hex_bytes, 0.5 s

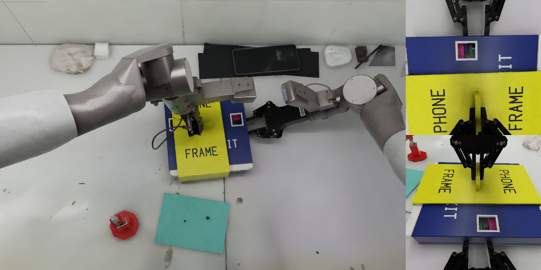R 126 838 327, -86 50 -10, -12 0 99, 26. L -5 798 313, 22 98 3, 12 0 -99, 7. Camera 863, 1 94 34, 100 -1 0

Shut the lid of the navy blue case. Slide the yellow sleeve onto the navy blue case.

8048057FD7FF7FE803A1F87E7FC834800800800987
